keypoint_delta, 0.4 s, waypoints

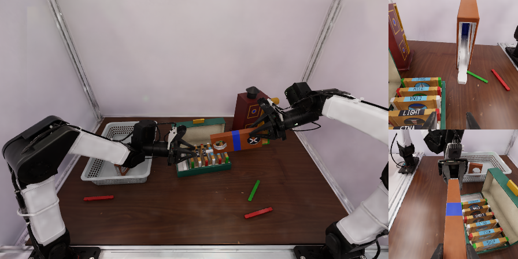R 195 397 473, -91 41 0, 0 0 100, 21. L -8 500 480, 97 21 10, 11 -2 -99, 30. Camera 659, 0 63 77, 100 0 0

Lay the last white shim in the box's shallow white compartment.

R500501500499498520499497478 L517499502499494477507492487
